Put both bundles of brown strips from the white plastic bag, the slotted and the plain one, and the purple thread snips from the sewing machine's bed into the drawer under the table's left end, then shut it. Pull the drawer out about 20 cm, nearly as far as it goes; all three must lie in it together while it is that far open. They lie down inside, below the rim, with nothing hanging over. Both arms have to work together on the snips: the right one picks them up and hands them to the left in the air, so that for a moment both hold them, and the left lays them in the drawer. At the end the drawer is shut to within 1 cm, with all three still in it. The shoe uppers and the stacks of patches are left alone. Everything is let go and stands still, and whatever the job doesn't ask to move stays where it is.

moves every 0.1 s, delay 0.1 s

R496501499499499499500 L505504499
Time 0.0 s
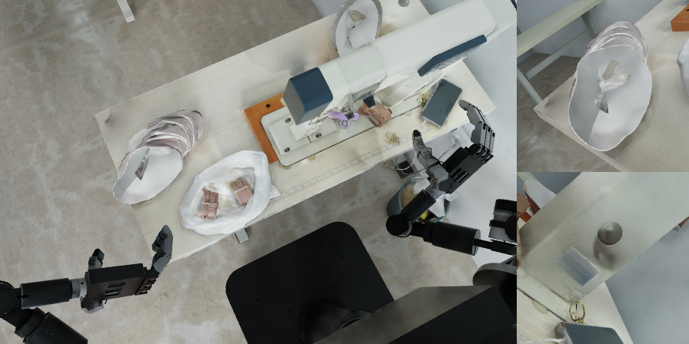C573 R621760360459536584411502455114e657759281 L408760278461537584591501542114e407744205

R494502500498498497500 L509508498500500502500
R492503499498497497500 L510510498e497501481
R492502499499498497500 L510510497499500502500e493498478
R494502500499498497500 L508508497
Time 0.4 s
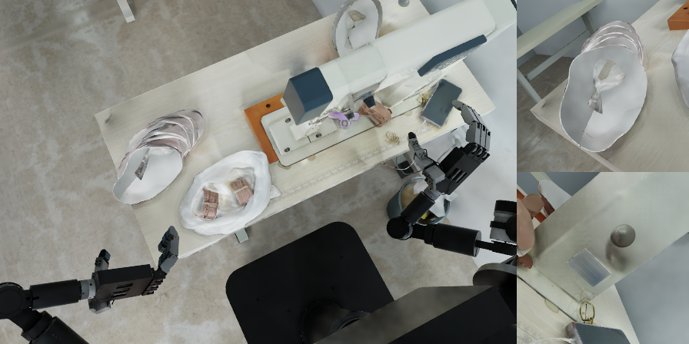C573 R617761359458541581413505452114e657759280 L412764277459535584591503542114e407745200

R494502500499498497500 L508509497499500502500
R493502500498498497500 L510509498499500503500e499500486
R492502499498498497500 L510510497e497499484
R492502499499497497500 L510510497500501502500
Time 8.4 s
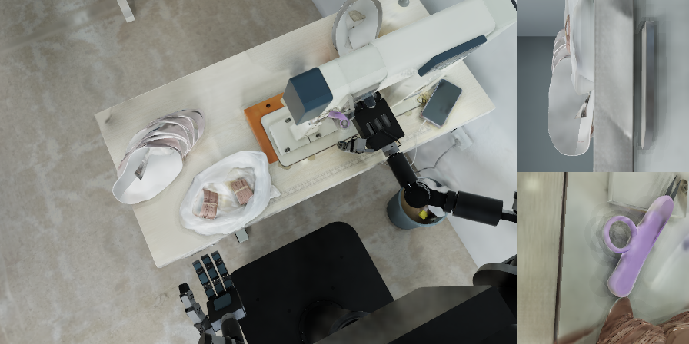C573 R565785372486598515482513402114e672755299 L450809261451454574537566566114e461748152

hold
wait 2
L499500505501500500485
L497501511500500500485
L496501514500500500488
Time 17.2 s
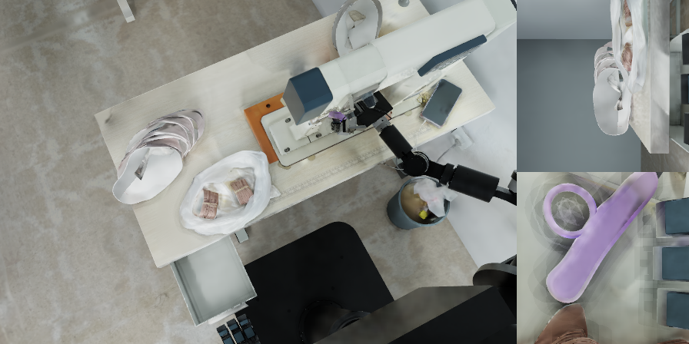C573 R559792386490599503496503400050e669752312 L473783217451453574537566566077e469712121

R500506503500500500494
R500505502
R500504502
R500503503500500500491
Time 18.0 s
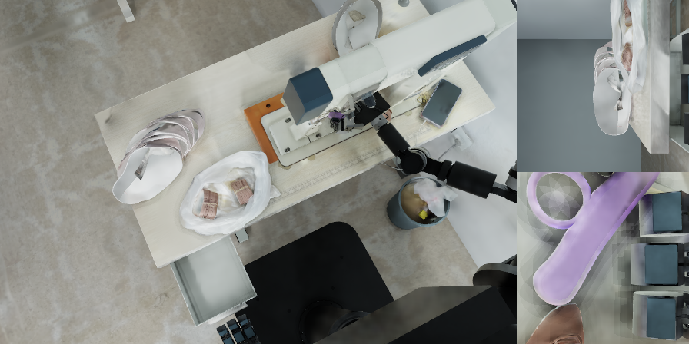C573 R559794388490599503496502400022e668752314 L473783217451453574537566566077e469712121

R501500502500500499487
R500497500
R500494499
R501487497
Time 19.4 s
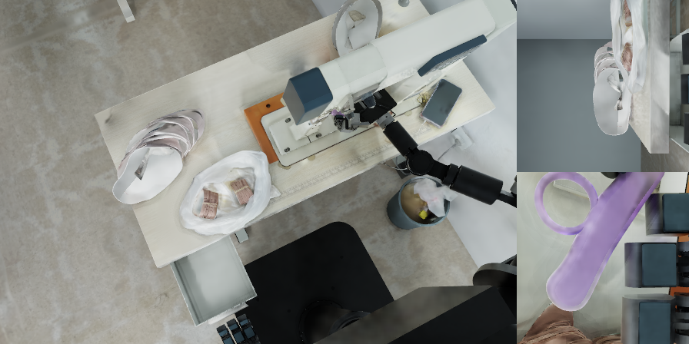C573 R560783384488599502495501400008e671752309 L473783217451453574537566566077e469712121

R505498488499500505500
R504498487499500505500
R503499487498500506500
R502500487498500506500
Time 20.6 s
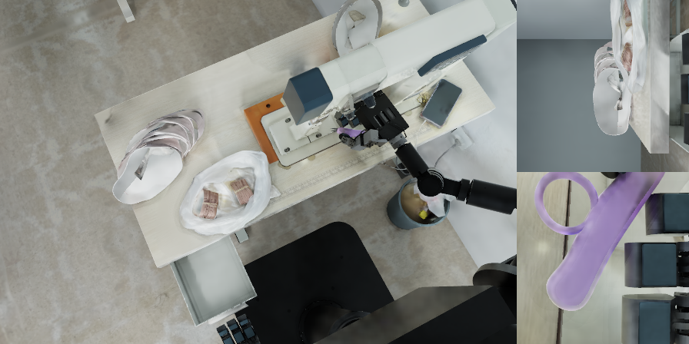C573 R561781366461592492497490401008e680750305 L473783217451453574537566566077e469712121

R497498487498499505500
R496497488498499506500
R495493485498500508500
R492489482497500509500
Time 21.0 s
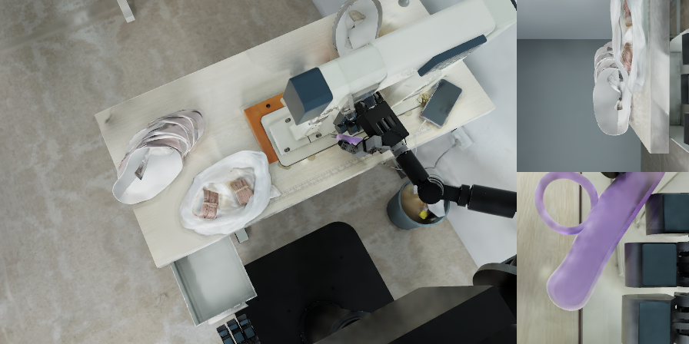C573 R559779361452587488499486401008e680751302 L473783217451453574537566566077e469712121

R486482474495500512500
R480475468494499516500
R474473467494499517500
R471472468494499516500
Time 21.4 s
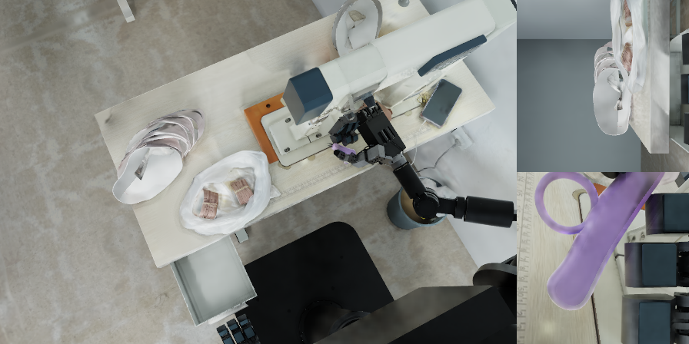C573 R552770348434573481503478402008e675754297 L473783217451453574537566566077e469712121

R468471469493499516500
R466470471494500516500
R464470472494500515500
R463470474495499514500
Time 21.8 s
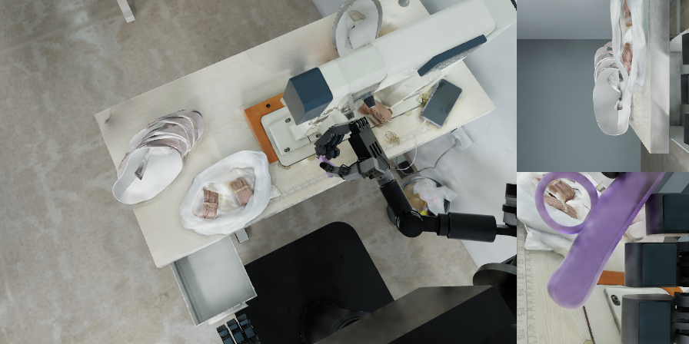C573 R537757335419553474511470405009e663758290 L473783217451453574537566566077e469712121

R462470476495499514500
R461470477495499513500
R460469479496499512500
R459469480496500511500
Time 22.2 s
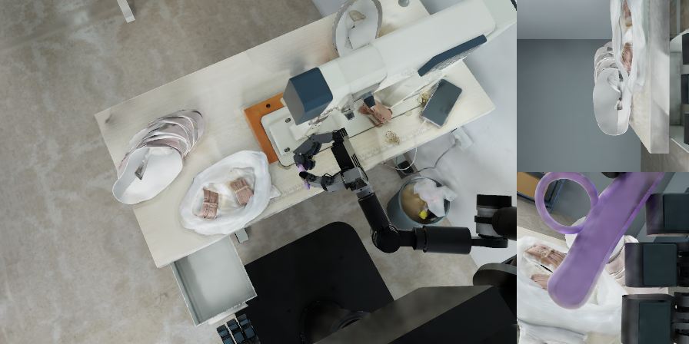C573 R520744325411534470518467408009e645760284 L473783217451453574537566566077e469712121

R458469481496500510500
R458469482496499510500
R458469484497499509500
R458469484497500509500
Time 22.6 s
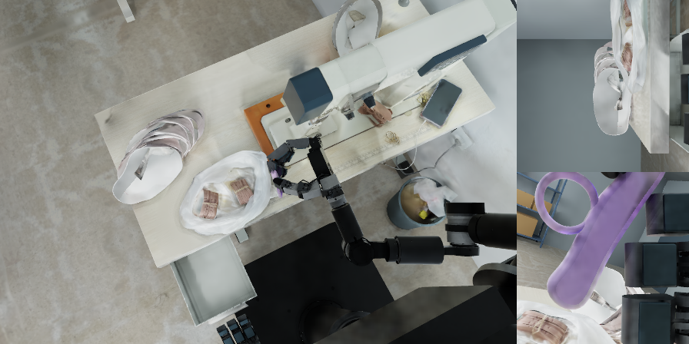C573 R502732318407520468524464410009e624757279 L473783217451453574537566566077e469712121

R457468485497500508500
R457468485497500507500
R476481491498500505500
R494493497
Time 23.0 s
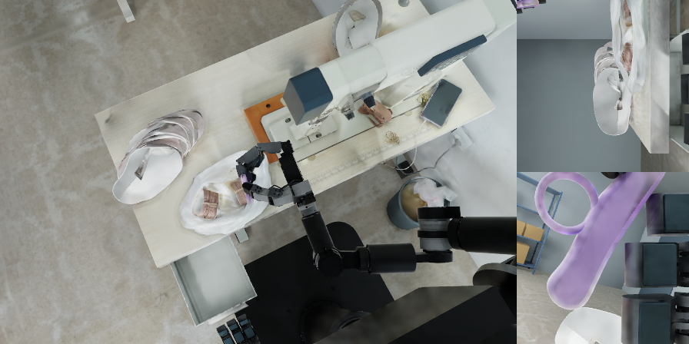C573 R487719312406508467528464411009e608750275 L473783217451453574537566566077e469712121

hold
hold
hold
L499497507502502502500e500503501
L496489527507507509500e499512506
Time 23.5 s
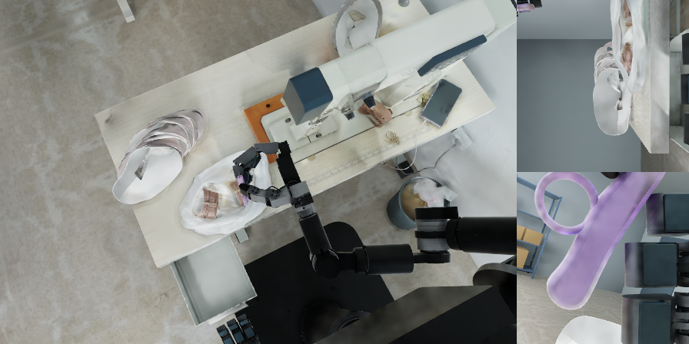C573 R487720312406509467528464411009e606749275 L473783217452452574537566566077e468715122

L494477552512514518500e499523512
L495464572516520526500e497532518
L498453582519522533500e495539525
L504443584520523541500e494543532
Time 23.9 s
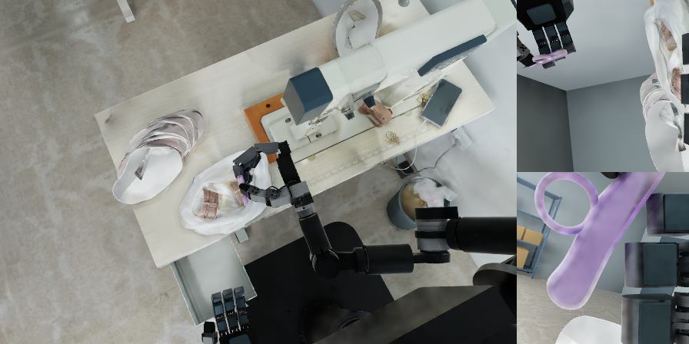C573 R487720312406509467528464411009e606749275 L471768246496426567531563571077e467726130

L512438582520522548500e493544538
L517440575519518552500e492543544
L519447567517513555500e490540548
L517455560514508554500e490534549
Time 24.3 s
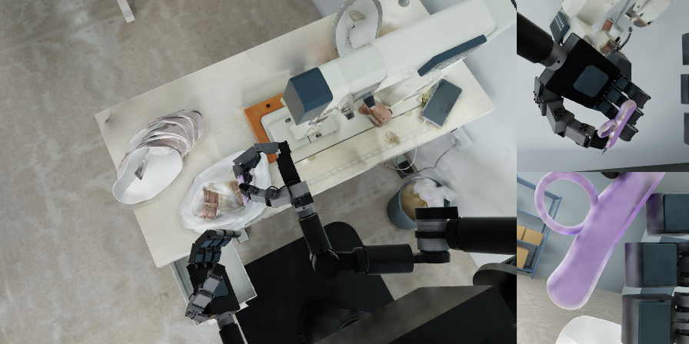C573 R487720312406509467528464411009e606749275 L478743279570440539504557582077e464743147

L513464554512503552500e490528548
L507473547510500546500e490522545
L501480539508497538500e491516538
L497486529506496528500e493511529
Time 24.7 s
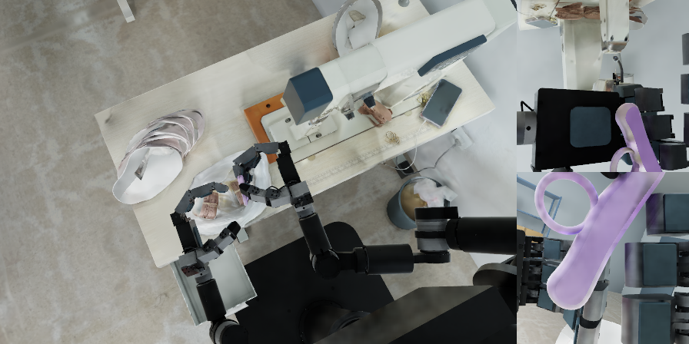C573 R487720312406509467528464411009e606749275 L482731299594496534470536588077e460753164

L497493517503498517500e496505516
L499497506501499506500e498502506
hold
hold
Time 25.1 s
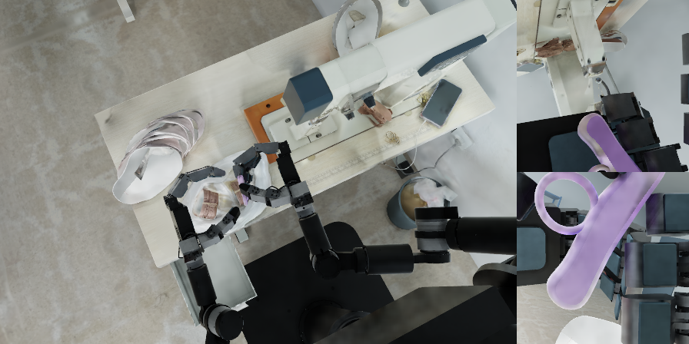C573 R487720312406509467528464411009e606749275 L481730304593509536463528588077e458755170

hold
hold
L505503501500501500484
L510506501500501500484
L510506501500501500500
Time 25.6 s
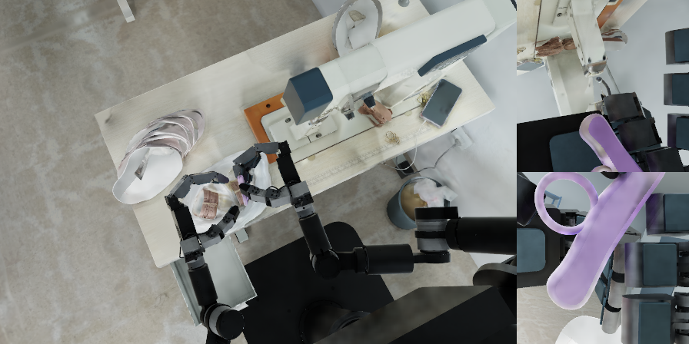C573 R487720312406509467528464411009e606749275 L483731304593509535464529589061e458756171

L507505501
L507504502500501500491
L507503502500501501491
L507503502
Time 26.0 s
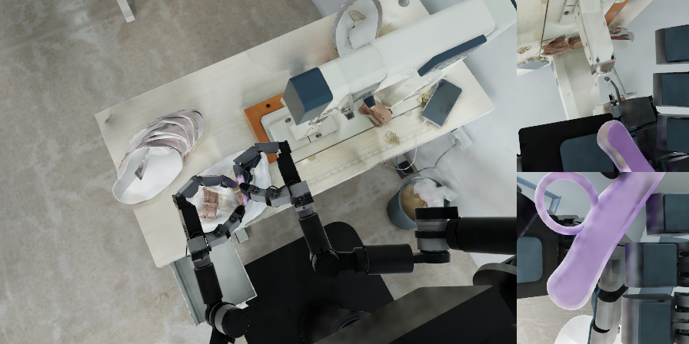C573 R487720313406509468527464411009e606749275 L486733305594509534465528589050e458756172

L507503502
L506503502
L504502501501501500500
L504502502
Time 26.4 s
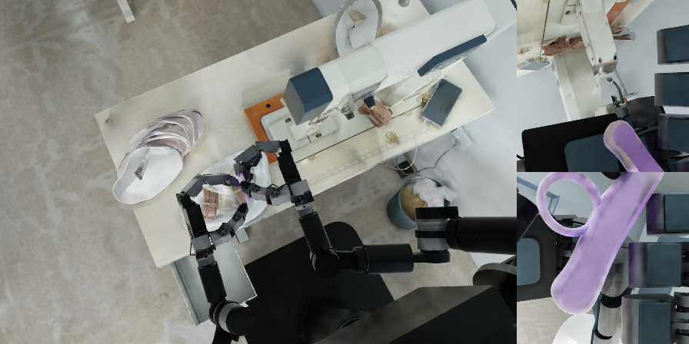C573 R487720313406509468527463411008e606749275 L488734305594508534465528590050e459756174

L505502502
L505502502
L504502502
L503501502
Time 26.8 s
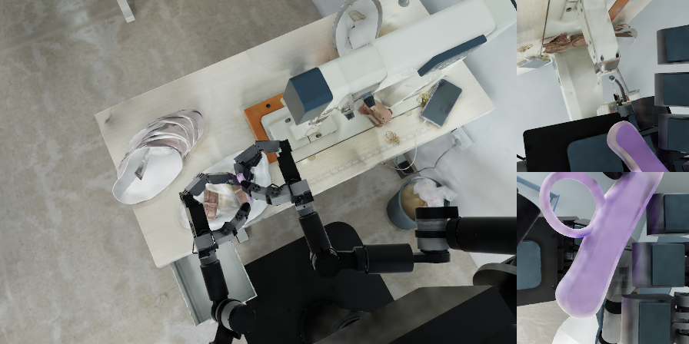C573 R487720314406509468527463411008e606749275 L489734306594508533466527590050e459756175

L503501502499500501491
L503502502499500500491
L502502502
L502501502
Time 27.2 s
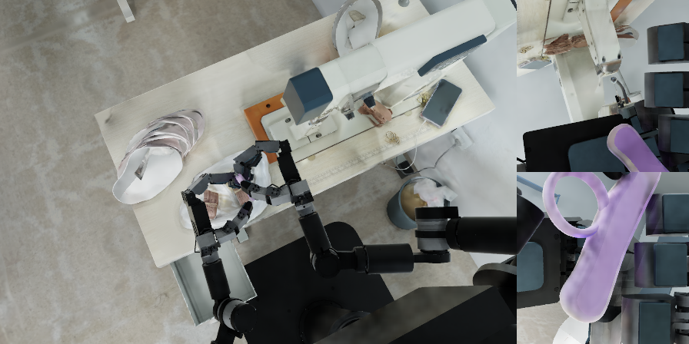C573 R487721313406509468527463411009e606749275 L490735307594508533466528590040e460756175

L502501502500500501492
L501501502500500501492
L500500502
hold
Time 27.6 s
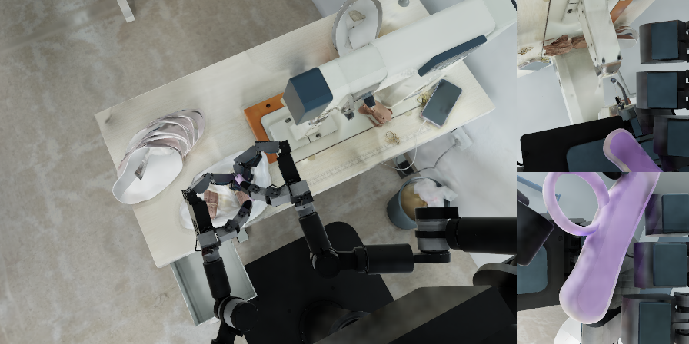C573 R487721313406509468527463411009e606749275 L491735308594509533466528590031e460757176

L500501502500500500492
L500501502500500500492
L500501502
hold
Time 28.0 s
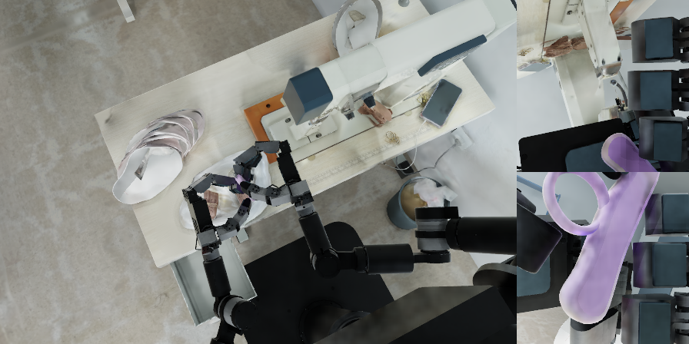C573 R487721313406509468527463411009e606749275 L491735308594509533466528590021e460757177

L499500502500500500490
L499500502500500500490
L500500502
hold
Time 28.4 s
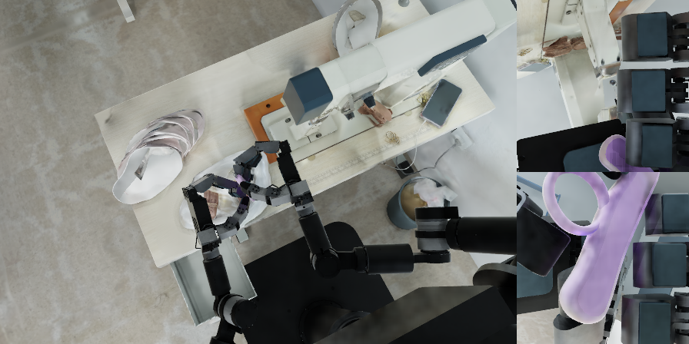C573 R487721313406509468527463411009e606749275 L491735309594509533466528590010e459757178

hold
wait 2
L487493497502500502500
L474485493503500505500
L478475494505501510509
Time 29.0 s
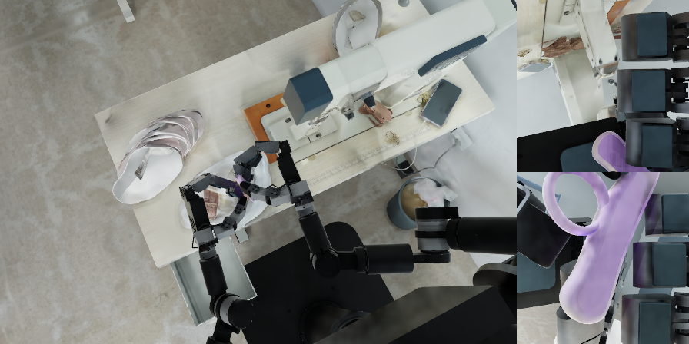C573 R487721313406509468527463411009e606749275 L485732308594511533465524590010e456757178

L487467496508501513509
L494464498508501513505
L499464499508501513505
L503470500506501510500
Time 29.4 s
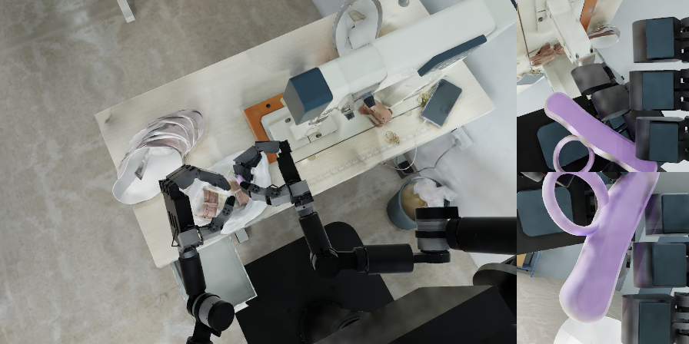C573 R487721313406509468527463411009e606749275 L482717307591525534464507593021e448757179

L505475501505500508500
L507484503503500504500
L509491504
L507497503
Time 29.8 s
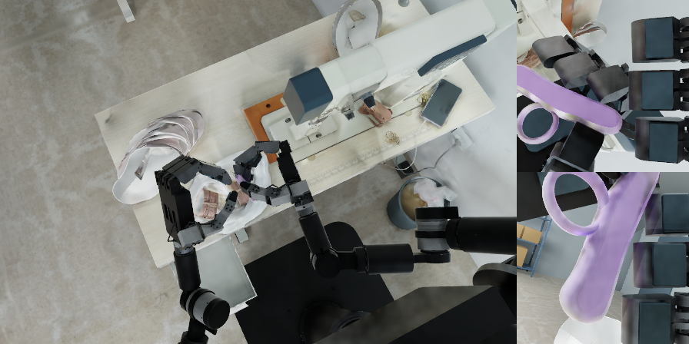C573 R487721313406509468527463411009e606749275 L485710308589530535463500593021e448758182

L504499501
L503500501
L503500501
Le507500499
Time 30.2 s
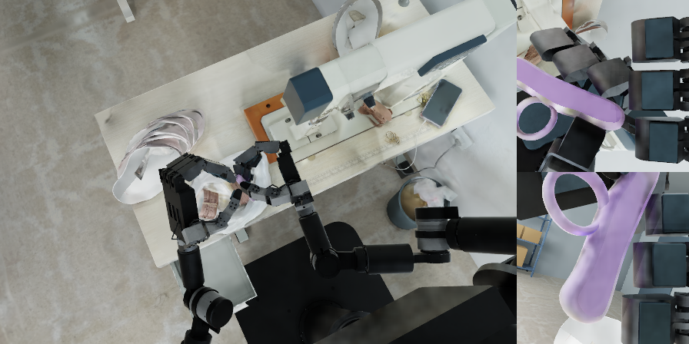C573 R487721313406509468527463411009e606749275 L487709308589530535463500593021e450758183

L502500500e508500499
L502500501
L502500501
L502500501
